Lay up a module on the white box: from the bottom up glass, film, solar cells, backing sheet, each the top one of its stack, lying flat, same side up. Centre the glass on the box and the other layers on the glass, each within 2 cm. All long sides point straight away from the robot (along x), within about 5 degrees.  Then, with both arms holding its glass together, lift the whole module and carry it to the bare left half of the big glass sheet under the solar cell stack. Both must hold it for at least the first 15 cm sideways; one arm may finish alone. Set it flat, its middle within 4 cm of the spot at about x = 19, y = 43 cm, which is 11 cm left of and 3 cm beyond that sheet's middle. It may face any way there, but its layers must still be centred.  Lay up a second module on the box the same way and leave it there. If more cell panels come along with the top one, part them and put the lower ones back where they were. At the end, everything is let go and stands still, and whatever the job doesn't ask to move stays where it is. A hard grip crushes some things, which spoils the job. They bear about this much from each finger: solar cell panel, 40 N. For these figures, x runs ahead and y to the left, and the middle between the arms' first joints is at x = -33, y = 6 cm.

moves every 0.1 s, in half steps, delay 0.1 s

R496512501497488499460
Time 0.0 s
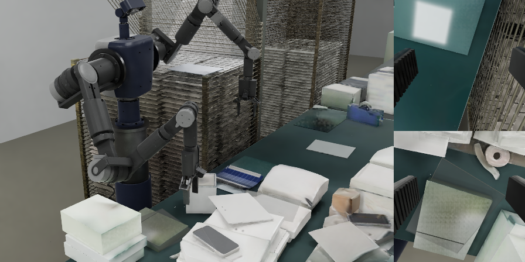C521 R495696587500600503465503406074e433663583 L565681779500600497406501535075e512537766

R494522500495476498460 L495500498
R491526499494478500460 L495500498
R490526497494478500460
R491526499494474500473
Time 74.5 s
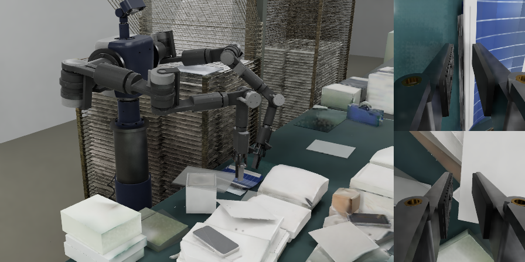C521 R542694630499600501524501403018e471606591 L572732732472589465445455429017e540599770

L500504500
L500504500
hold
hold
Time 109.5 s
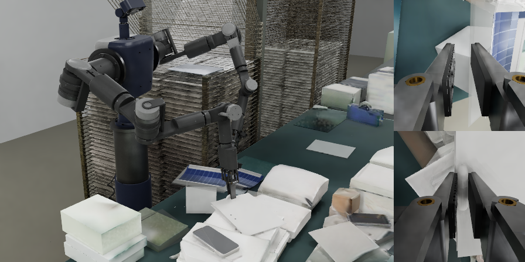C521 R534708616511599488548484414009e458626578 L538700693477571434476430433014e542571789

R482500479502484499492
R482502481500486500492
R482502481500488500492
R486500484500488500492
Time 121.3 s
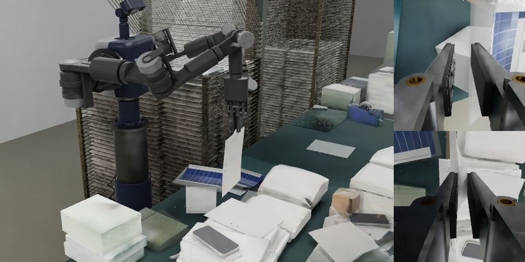C521 R537643627504600498587495452008e471590589 L538700693477571434476430433014e542571789

R508498521499496498492
R511500524499494498493
R512500527499494498492
R512498527499494498492
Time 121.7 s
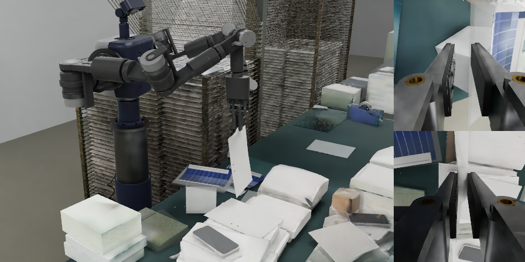C521 R539643631505600497589494455008e473589593 L538700693477571434476430433014e542571789

R512498526
R511498524500496500492
R510500522500494500493
R507500519
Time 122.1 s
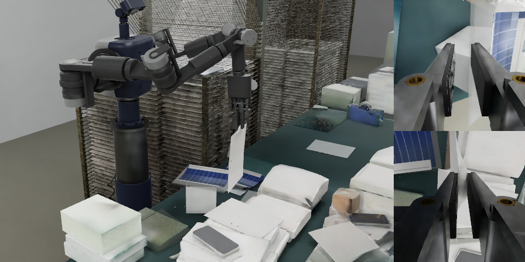C521 R542643636506600497590494458008e474588597 L538700693477571434476430433014e542571789

R506500517499496498493
R508498516
R506498515e506506517
R505500513500498500492e506506517
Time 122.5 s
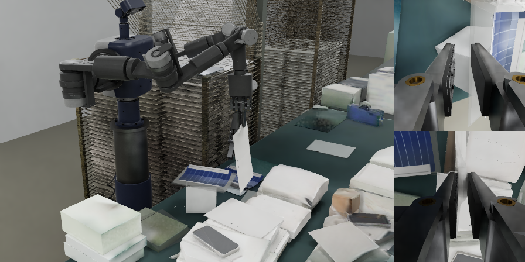C521 R544643639507600497591492460008e475588600 L538700693477571434476430433014e542571789

R505500513
R503500509500496500492
R503500509
R503500509
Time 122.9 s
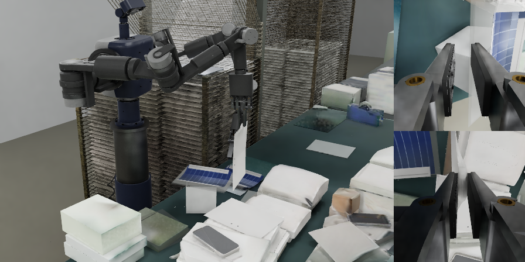C521 R544643641507600497592492462008e476588603 L538700693477571434476430433014e542571789

R503500508
R503500508
R505498507499498498493
R502500506
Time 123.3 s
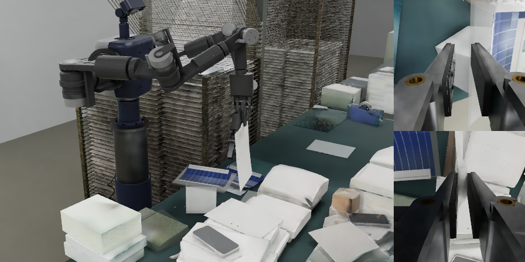C521 R545643643507600497592493462008e477588604 L538700693477571434476430433014e542571789

R501500504
R502500506
R502500506
R502500506500498500492
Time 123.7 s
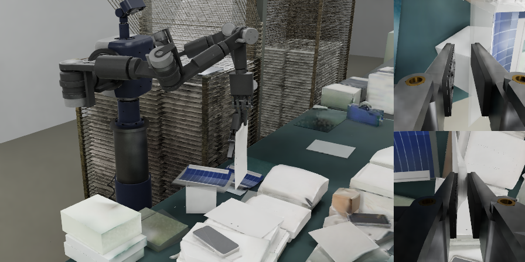C521 R545643644508600497593492463008e477588605 L538700693477571434476430433014e542571789

R504498505
R503498503
R501500504
R502500506500498500493
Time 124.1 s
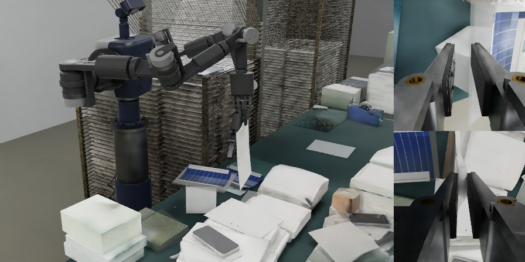C521 R546643645508600497593492464008e477588605 L538700693477571434476430433014e542571789

R502500506
R501500504
hold
hold
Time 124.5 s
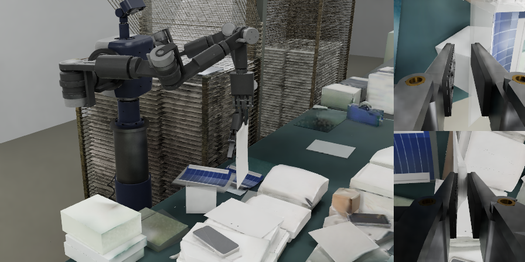C521 R546643645508600497593492464008e477588606 L538700693477571434476430433014e542571789

hold
hold
hold
hold
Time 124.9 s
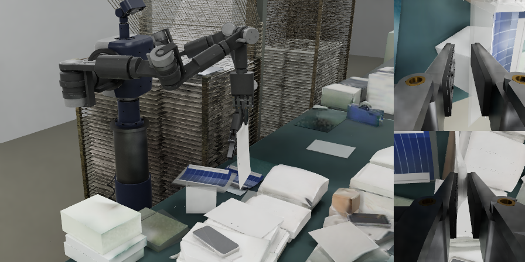C521 R546643646508600497593492464008e477588606 L538700693477571434476430433014e542571789

hold
hold
hold
hold
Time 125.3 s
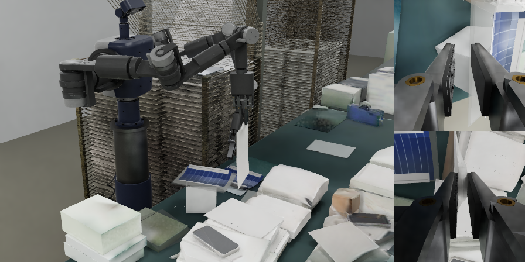C521 R546643646508600497593492464008e477588606 L538700693477571434476430433014e542571789

hold
hold
hold
hold
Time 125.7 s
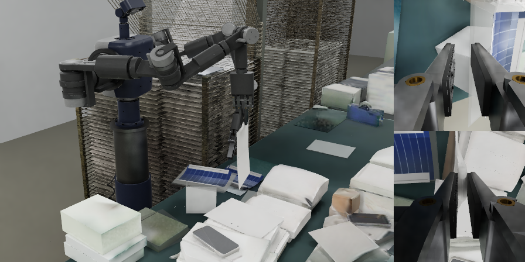C521 R546643646508600497593492464008e477588606 L538700693477571434476430433014e542571789

hold
hold
hold
hold
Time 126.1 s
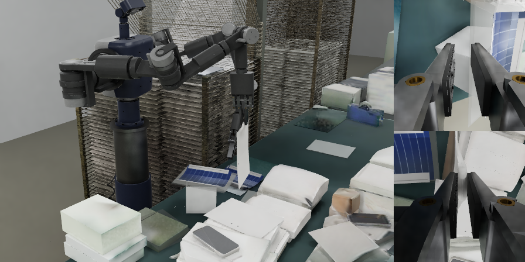C521 R546643646508600497593492464008e477588606 L538700693477571434476430433014e542571789

hold
hold
hold
hold
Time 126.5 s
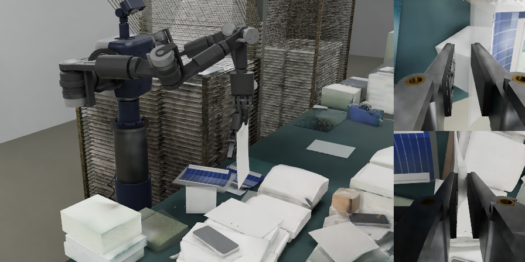C521 R546643646508600497593492464008e477588606 L538700693477571434476430433014e542571789

hold
hold
hold
hold
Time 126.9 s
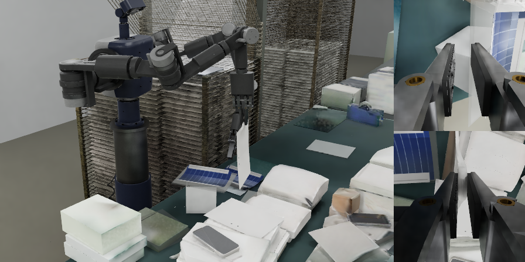C521 R546643646508600497593492464008e477588606 L538700693477571434476430433014e542571789

hold
hold
hold
hold
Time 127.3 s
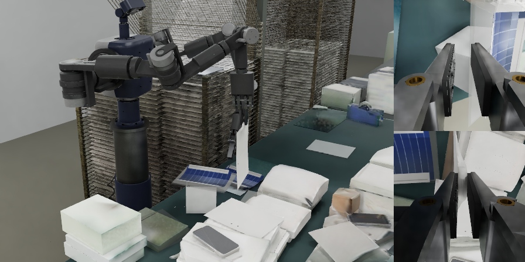C521 R546643646508600497593492464008e477588606 L538700693477571434476430433014e542571789

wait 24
R494510502
R491520503
R489528504
R487528505
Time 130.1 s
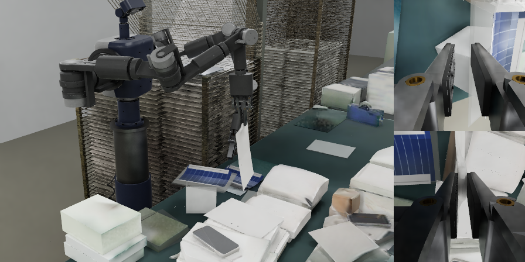C521 R545644647508600497593491465008e477589606 L538700693477571434476430433014e542571789

R492518501
R488516502
R483518506
R481522507501498502493
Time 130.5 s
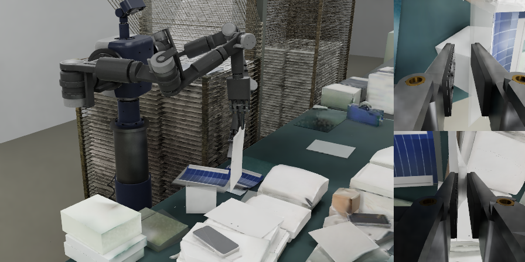C521 R543649648508600497593491465008e477593604 L538700693477571434476430433014e542571789

R481522507
R489512504
R484510504499500503493
R477510508501500504493
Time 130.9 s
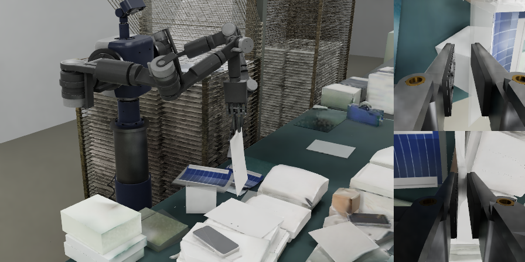C521 R540652649507600497593492465008e476596602 L538700693477571434476430433014e542571789

R474512510501500504493
R475512507
R479510508501500504493
R479510508
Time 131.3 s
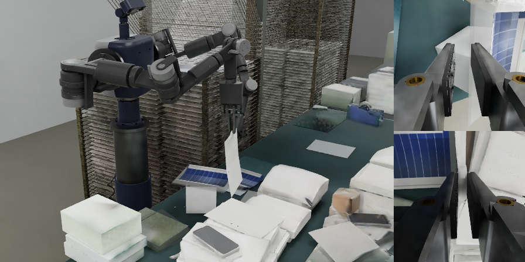C521 R535654651505600498594495465008e476598601 L538700693477571434476430433014e542571789

R476510509501500504493
R474510510
R476510509501500504493
R477510506
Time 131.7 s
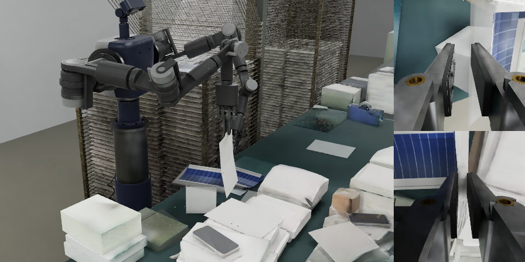C521 R530656653502600499594497465008e476601600 L538700693477571434476430433014e542571789

R477508508
R476508509
R474508510501500502493e497524499
R474510510e498524501
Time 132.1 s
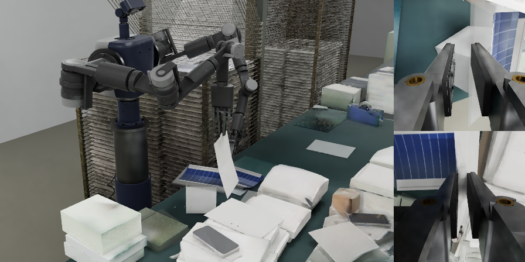C521 R525657655502600499594498465008e475603599 L538700693477571434476430433014e542571789

R473510512
R483506506
R485506506
R477506508
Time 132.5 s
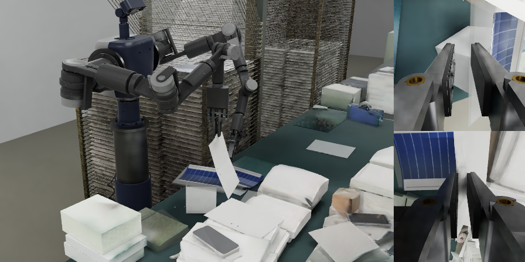C521 R520659656501600499594499465008e475607599 L538700693477571434476430433014e542571789

R474508510
R474508510
R474508510
R481506507
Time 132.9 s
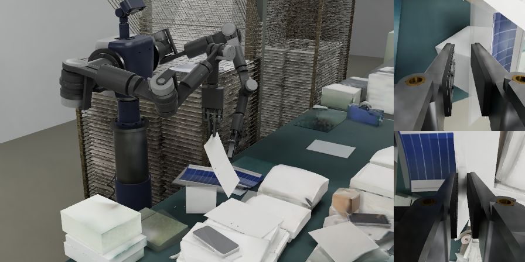C521 R515660659501600499593499465008e474609598 L538700693477571434476430433014e542571789

R483508506
R479512508
R475516507
R475516507
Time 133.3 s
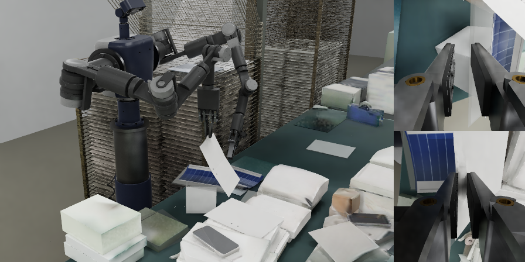C521 R512661660501600499593499465008e474611598 L538700693477571434476430433014e542571789

R476516509
R485510506
R485512506
R481518507
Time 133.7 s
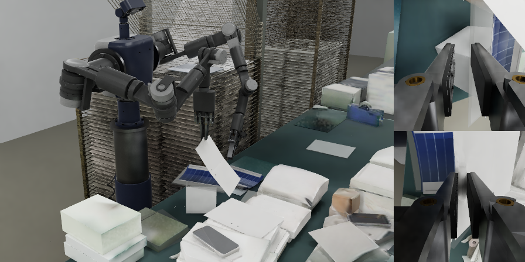C521 R507664661501600499594499465008e473613597 L538700693477571434476430433014e542571789

R479520508
R479520508
R479520508
R485516506
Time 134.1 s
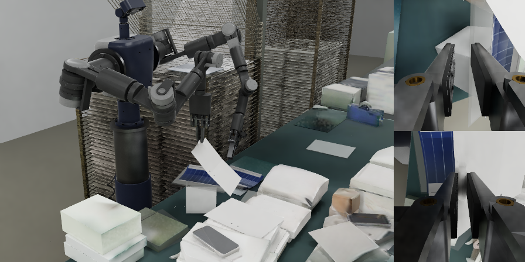C521 R503668663501600499594499465008e472617597 L538700693477571434476430433014e542571789

R484516504
R481518507
R479520508
R479520508
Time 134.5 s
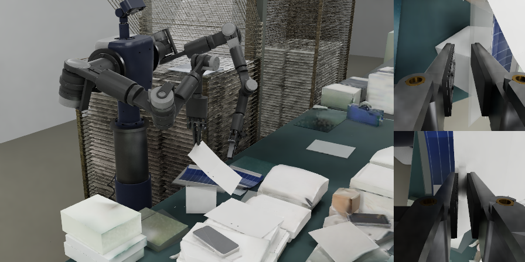C521 R500671664501600499593499465007e471619597 L538700693477571434476430433014e542571789

R479520508
R485516506
R485516506
R483520506
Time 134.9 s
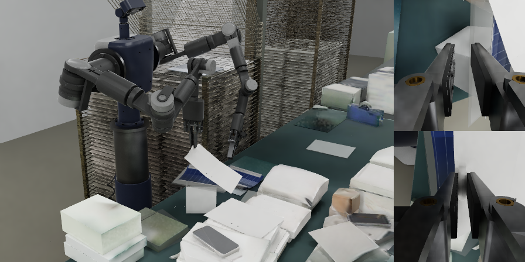C521 R496675666501600499594499465007e470623597 L538700693477571434476430433014e542571789

R481522507
R481522505
R481522505
R487514505
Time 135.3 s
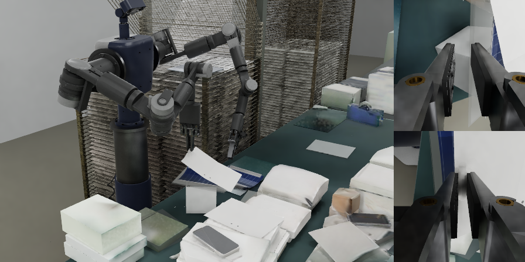C521 R492679667501600499594499465007e469626596 L538700693477571434476430433014e542571789

R489514504
R485520506e497498492
R483524506e497500492
R484522504
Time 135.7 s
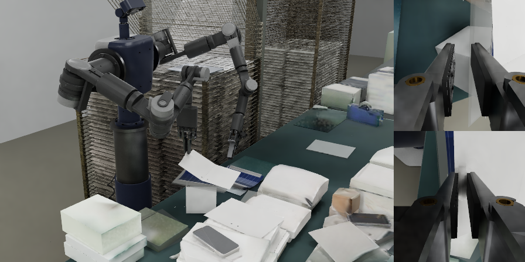C521 R489683668500600499594499465007e468627596 L538700693477571434476430433014e542571789

R485518506
R484520504
R485524506
R485526506
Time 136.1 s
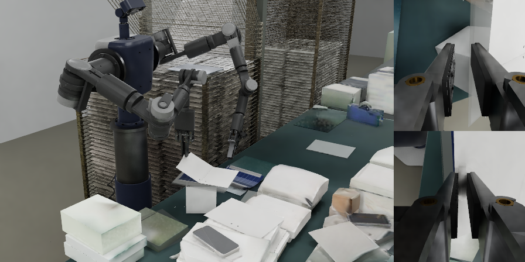C521 R487687669501600499594499465007e468629596 L538700693477571434476430433014e542571789

R485524506e497498492
R487522505e499494492
R491520499
R490520502
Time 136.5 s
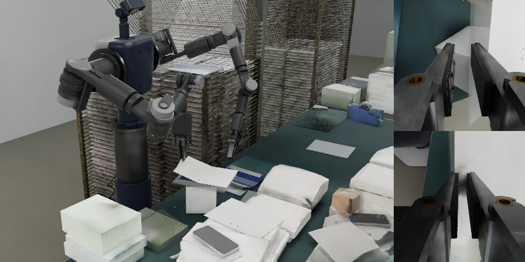C521 R484692670500600499594499465007e467630595 L538700693477571434476430433014e542571789

R490518502
R492514501
R494512502e500492494
R494514502e502488493
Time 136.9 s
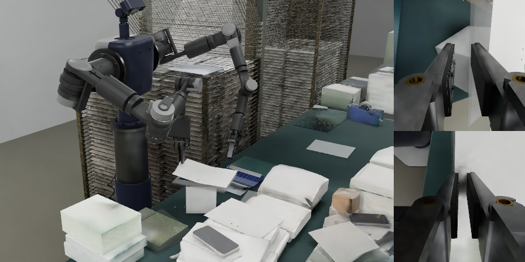C521 R482696671500600499594499465007e466632595 L538700693477571434476430433014e542571789

R497512499
R496510500
R496510501
R496510501
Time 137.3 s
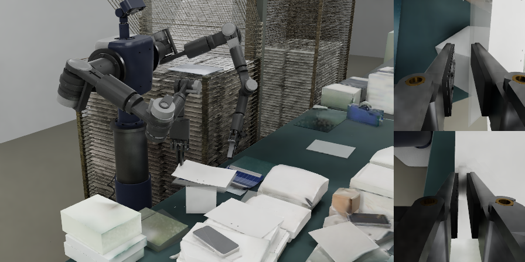C521 R482697671501600499594499465007e466631594 L538700693477571434476430433014e542571789

R496508501e502488493
R496508501e504484492
R500506496
R499506498
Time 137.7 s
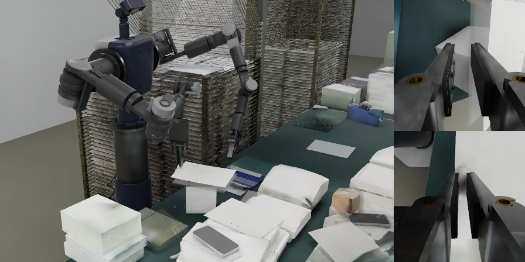C521 R481700672501600499594499465007e466630593 L538700693477571434476430433014e542571789

R498506501
R498504501
R498504501e502486495
R498506501e504482494
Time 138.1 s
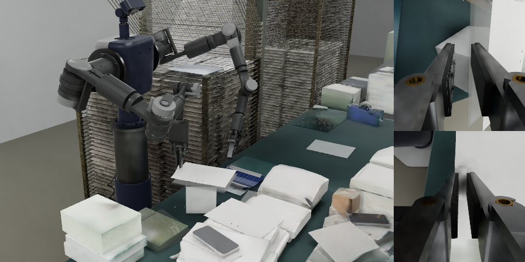C521 R481700671501600499594499465007e466630593 L538700693477571434476430433014e542571789

R501504497
R501502497
R500504500
R500506500
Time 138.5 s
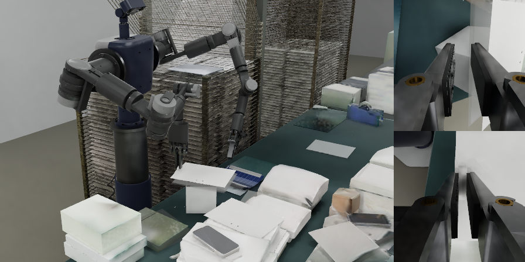C521 R480702671501600499594499465007e467627593 L538700693477571434476430433014e542571789

R500506500e502486495
R499504498e504482494
R501502497
R500502500
